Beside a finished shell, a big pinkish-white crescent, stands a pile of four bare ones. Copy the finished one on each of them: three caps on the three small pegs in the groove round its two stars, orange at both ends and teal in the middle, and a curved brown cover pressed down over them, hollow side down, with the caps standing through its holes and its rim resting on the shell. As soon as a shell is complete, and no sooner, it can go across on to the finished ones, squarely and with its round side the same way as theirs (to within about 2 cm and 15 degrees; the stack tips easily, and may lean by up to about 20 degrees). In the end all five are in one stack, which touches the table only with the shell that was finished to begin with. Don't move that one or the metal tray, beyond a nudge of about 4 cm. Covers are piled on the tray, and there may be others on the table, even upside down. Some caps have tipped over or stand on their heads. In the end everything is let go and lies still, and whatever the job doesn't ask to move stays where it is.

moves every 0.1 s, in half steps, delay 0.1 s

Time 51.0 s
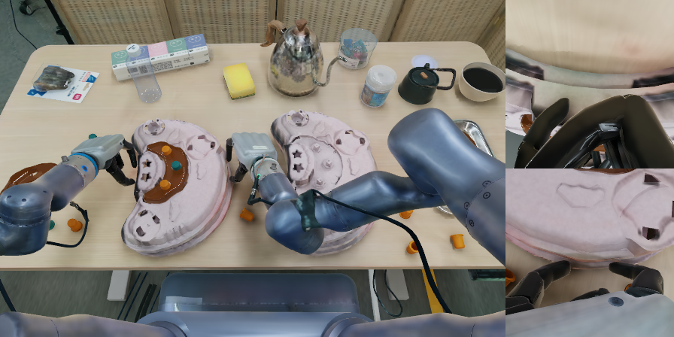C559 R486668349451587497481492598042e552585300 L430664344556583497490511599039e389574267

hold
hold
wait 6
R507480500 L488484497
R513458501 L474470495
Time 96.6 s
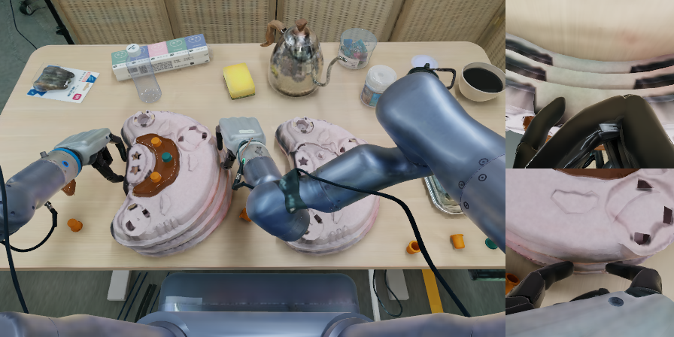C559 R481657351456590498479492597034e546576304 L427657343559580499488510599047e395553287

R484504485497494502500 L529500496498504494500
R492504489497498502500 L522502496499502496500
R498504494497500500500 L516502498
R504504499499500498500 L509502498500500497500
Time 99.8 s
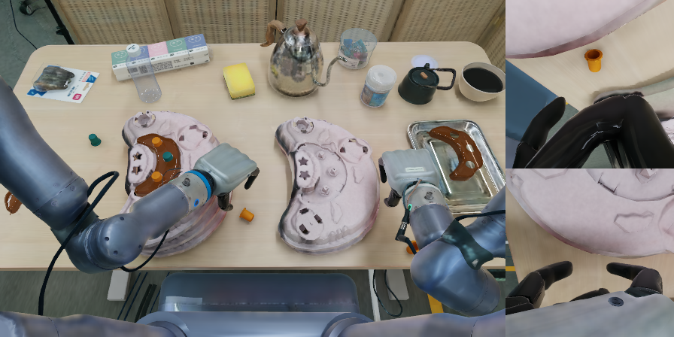C559 R569656327498600503502497600037e585569300 L492655324528593478562500579047e425566306

R636508459496512478500 L512564493
R635510458496512478500 L507540492
R635514458496512481500e552496457 L503518498
R634518456495512479500e548498454 L502506499
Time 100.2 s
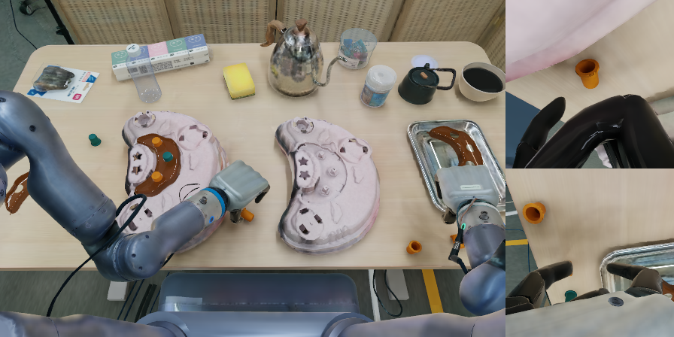C559 R596658319513599500510498599037e594568294 L495666323526594478565500576047e430575305

R617518464496512481500
R596520469497508485500
R557524480497504492500
R529526489
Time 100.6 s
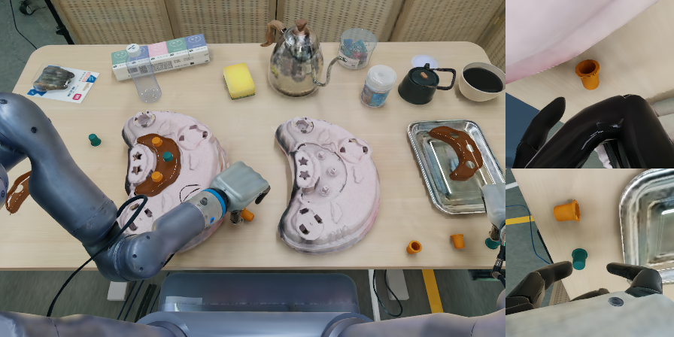C559 R618661313525597496517499599037e600569287 L495666323526594478565500576047e430575305

R506516495
R501508494
R499502498
hold
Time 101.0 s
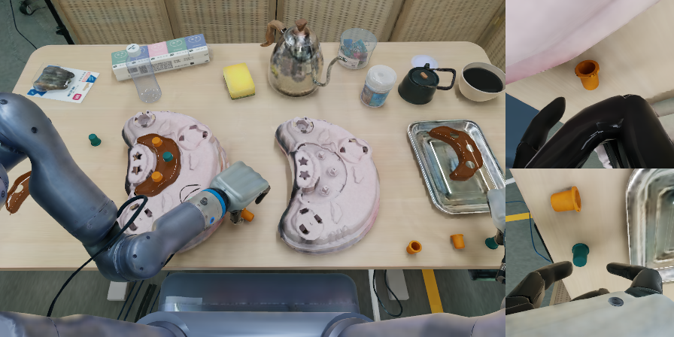C559 R620664312525597496517500598037e601571285 L495666323526594478565500576047e430576304

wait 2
R509508488 L500512500
R519512479 L500522500
R521530477 L499534498
R514546482 L500542497
R505544489 L499534496
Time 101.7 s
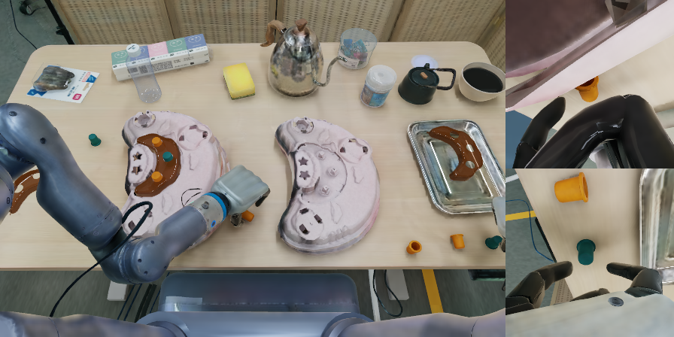C559 R624668309525597496517500598037e602573282 L495672323526594478565500576047e431579303

R501530494 L500520497
R500514500 L500508500
R500504500
hold
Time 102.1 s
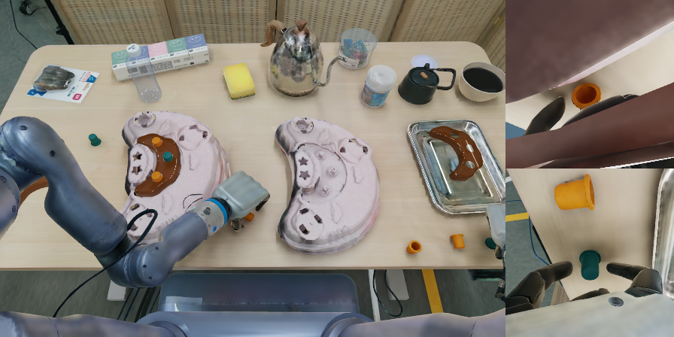C559 R624673308525597496517500599037e601578280 L495675323526594478565500576047e432582302

hold
hold
R500500500500502500460 L498500501500498500460
R500500500500502500460 L498500501500498500460
R500500500499500498487 L500500500500500500487
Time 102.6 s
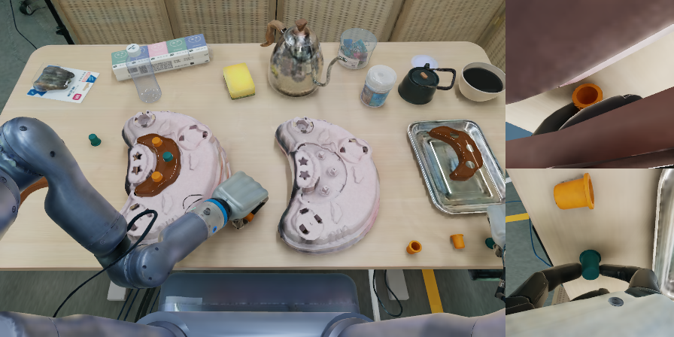C559 R624673308525597495518500598017e601578280 L495675323526594478565500576017e432582302

R500500500499500498487 L500500500500500500488
R500500500500500500487 L498500501500500500488
R500502500
R500500500
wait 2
R496482501 L500478500500502500490
R491464504 L500458500500506500490
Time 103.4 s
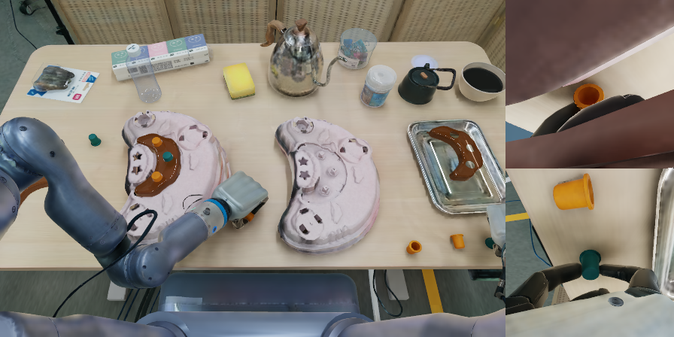C559 R624673308525597495518501598017e600577281 L495675322526594477565500576017e431580302

R453446524503502500490 L502458503504540502490
R417440539506504501490 L500470503505574504490
R386452554508504507490 L497490500509592506490
R381464555508506507490 L496504498512594506490
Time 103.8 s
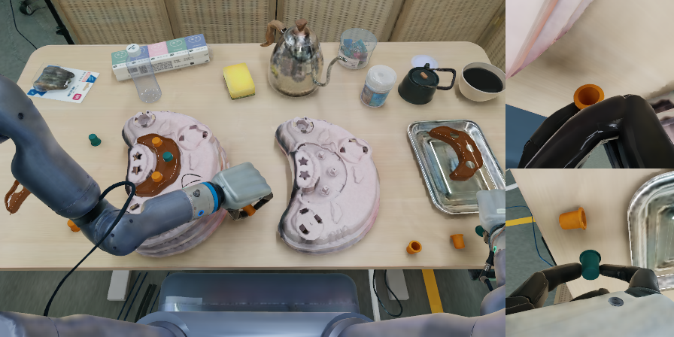C559 R613663313525597496520499598017e598573287 L496668323519594471586499551017e428569307

R373474553506506508490 L495524494510586507490
R373476551505506506490 L495534496512576506490
R373476553506506505490 L502536489510546503490
R371476555508504507490e433524527 L505532486503518500490
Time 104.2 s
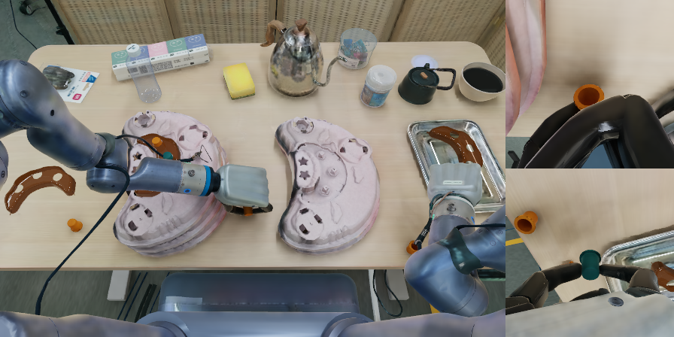C559 R588657323522597498524496597017e586575296 L494672324500596472600500501017e434567309

R373474553508504507490e428522523 L504518492
R376474551506506508490 L502506496
R376478551505506506490 L502500496
R377482553506506505490 L502500496
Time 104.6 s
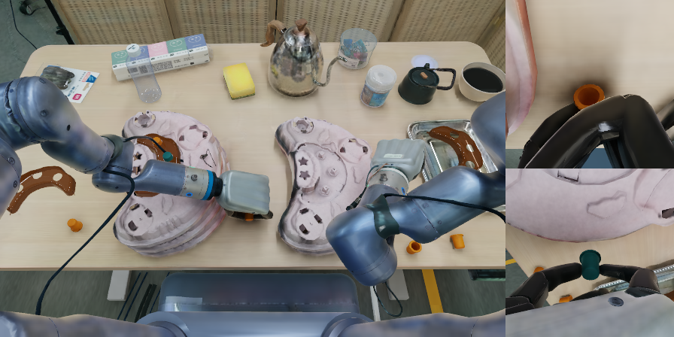C559 R563652334519598501528493596017e571579301 L495675323499596472600500497017e437571308

R394494545505506504490 L502500496
R412506535505504504490 L502500496
R450516519
R480524507e469502498
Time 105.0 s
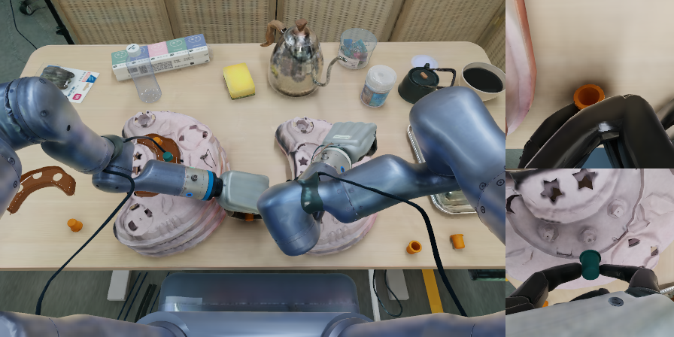C559 R544651342516599504531491595017e555581303 L495675322499596472600500497016e437571308

R497516502e484496502
R498504501
hold
hold
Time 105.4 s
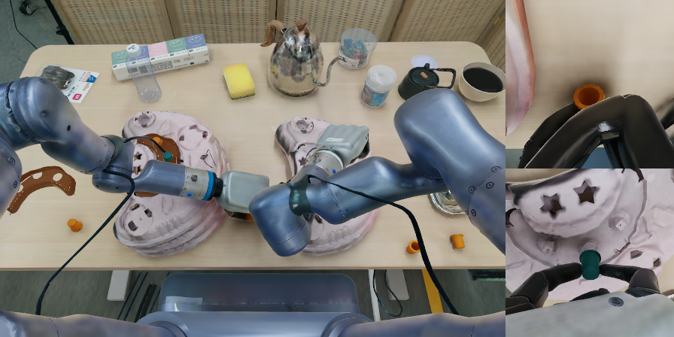C559 R542654343516599504531491594017e551581302 L495675322499596472600500497016e437571308

hold
R500502500 L500500500500500500531
R500506500 L500500500500500500531
R497508500 L500500500500500500520
R497506502 L500500500500500500506
R497506502e486488505 L500482500504500499500
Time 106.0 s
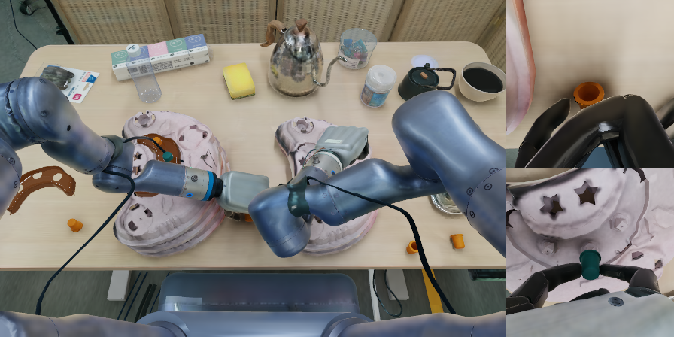C559 R542655343516599504531491594017e551581302 L495675322499596472600500497037e436570308

R498506504e483486507 L500464500
R501502504 L497452502529492499500
R500502503 L493456500549488499500
L491472487527486500500
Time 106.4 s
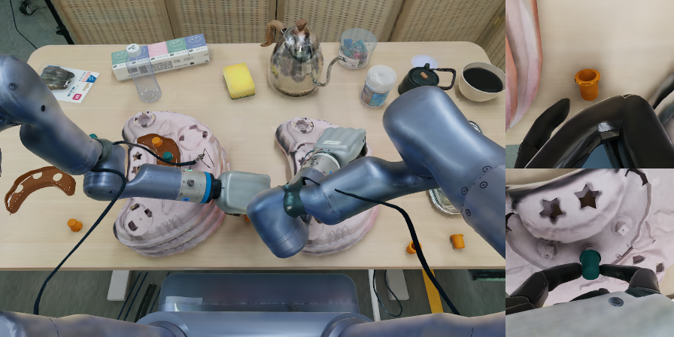C559 R542656343516599504531491595017e548580303 L495669321500599489600500495037e431565308

L490482493530484500500
L490490503530488500500
Re488486507 L490494483532484499500
Re485484506 L488486491558484502500
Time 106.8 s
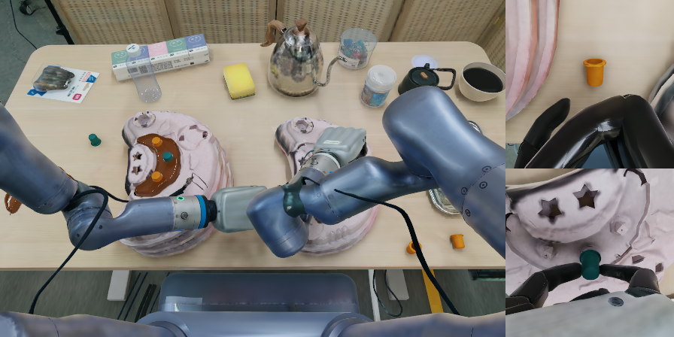C559 R542656343516599504532491594017e548580303 L493665319499599515600501502037e420570303

R501498504 L488488474557482500500
L487500482547482500500
L491512487538486502500
L497518492521494502500
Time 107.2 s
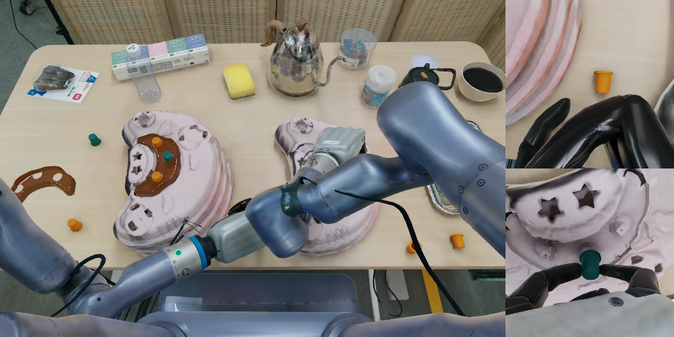C559 R542656343516599505531491595017e547578303 L491663316493585553599500512037e415588290

L499522496507498500500
Re488488504 L497514502
Re488488504 L498506501
hold
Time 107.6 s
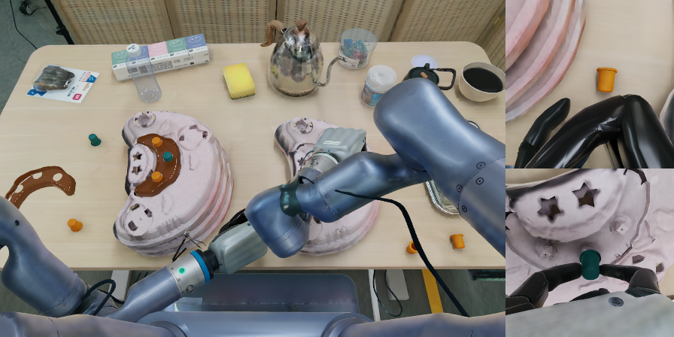C559 R542656343516599504531491594017e546577304 L491666315492581558599500513037e418594284

hold
hold
R502500499500500500523 L505504516500508500500
R502500499500500500523 L513506528500516500500
R500500500500500500514 L517522540502524503500
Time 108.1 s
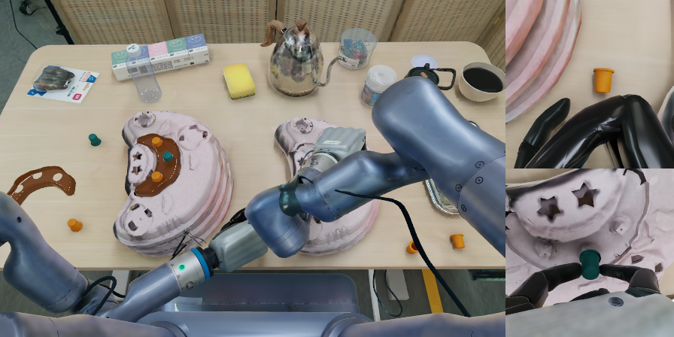C559 R542656343516599505531490594022e545577304 L492667317495582558599499510037e419594286

R499500498500500500505 L521538542501526502500
R502482496498502501500 L512538526504518502500
R504462495500504503500e500464517 L508532504504508502500
R545460474507526517500e535470517 L504518495
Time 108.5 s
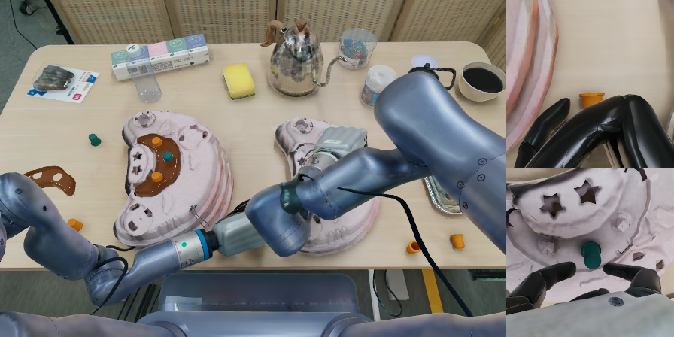C559 R542654342515599504533491594029e547575305 L495674324502581559600500497037e424593290

R585470450511546529500 L500506497
R614498432512556531500
R614516429516556533500
R616526425520556530500 Le488502491
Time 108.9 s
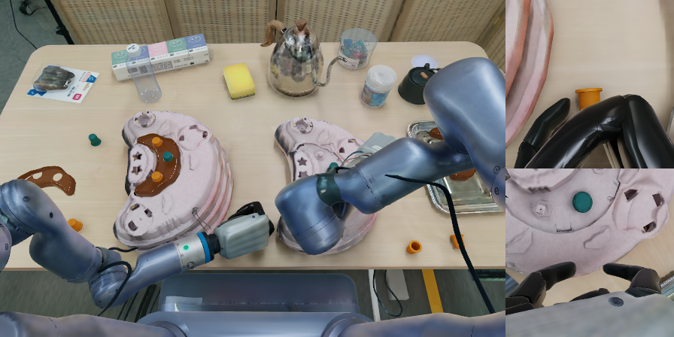C559 R558650333496599513563492578029e560574305 L495675323502581559600500496037e425595289

R617526426523558528500e590524464 Le488502491
R616528425528558524500e580522456
R616528425527558520500
R612530426529558516500
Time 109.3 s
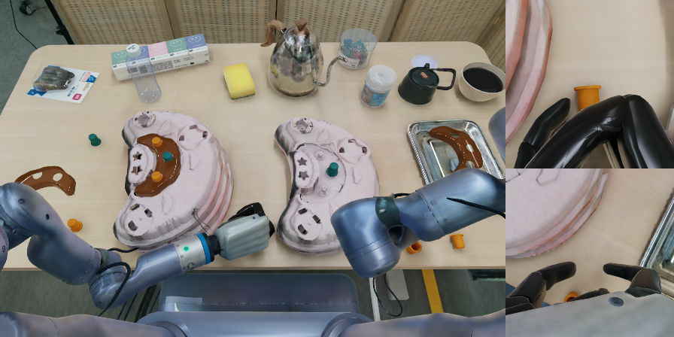C559 R582655319486592538590496543029e579580297 L495676323502581559600500496037e424595288

R610530427532558514500
R593536437529548509500
R577536449524538505500e527518455
R542534469512522503500e506512481
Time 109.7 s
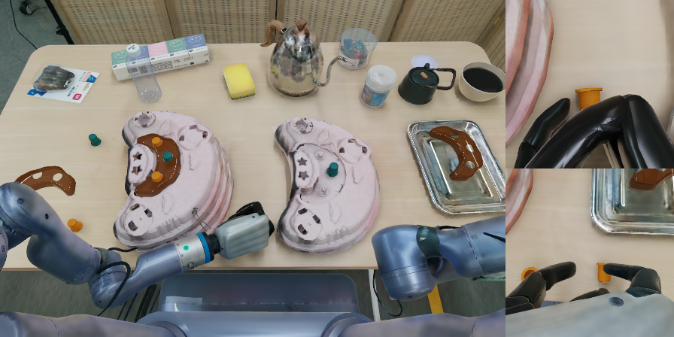C559 R602661306497579562600500506029e591586284 L495675323502581559600500496037e424595288

R518530484502508499500
R504516495
R499508496
hold
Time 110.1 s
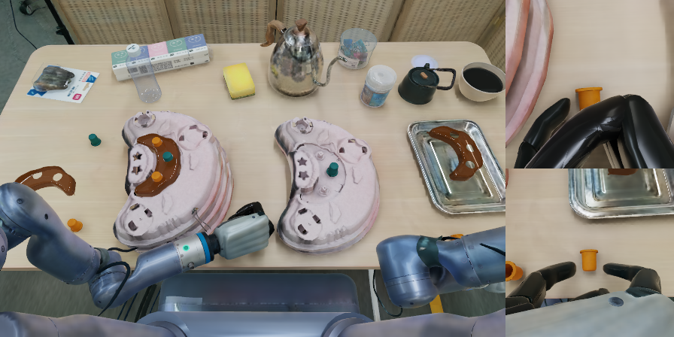C559 R606666304501577564600499499029e591588281 L495675323502581559600500496037e424595288

hold
hold
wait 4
R498506511501500502510 L500500500500500500460
R499512523500500503510 L500500500500500500460
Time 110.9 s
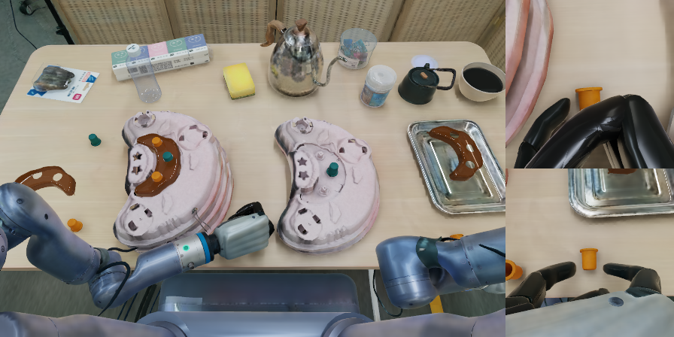C559 R606666304501577564600500499031e591588281 L495675323502581559600500496027e424595288

R499530523500500500507 L500500500500500500488
R499544516 L500500500500500500488
R496540505 L500500500500500500488
R498526504
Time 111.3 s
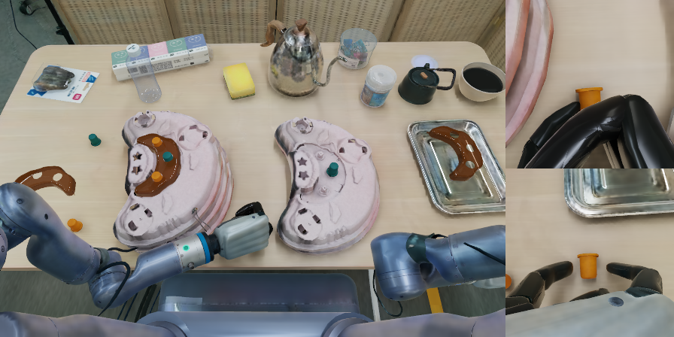C559 R606673307501576565600500498037e588590281 L495675323502581559600500496017e423595288

R500510503 L500476500
L500454500
L520432507478484497490
L537420510458470496490
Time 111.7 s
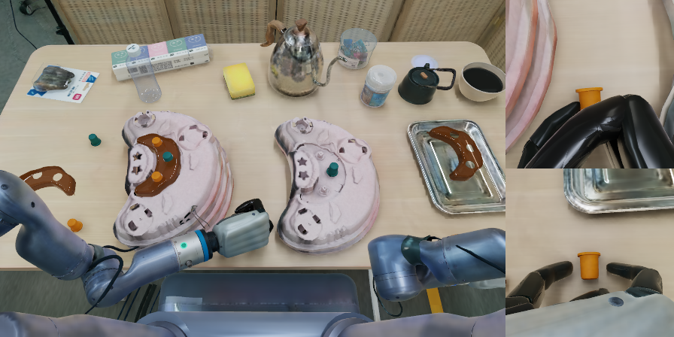C559 R606675307501576565600500499037e587592281 L496669323501582557600500498017e421590291

L557432513438460491490e485448531
L562460514427452484490e515464531
L571472512423450477490
L574478510424448471490
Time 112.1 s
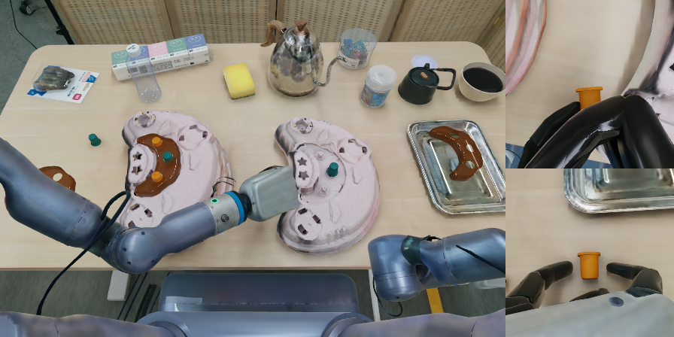C559 R606675307501576564600500499037e587592281 L507657327498599516596497529017e420581298

L574480510428450463490
L576482509432450455490
Re497494510 L574484510438452449490
Re497494510 L575484507443452445490
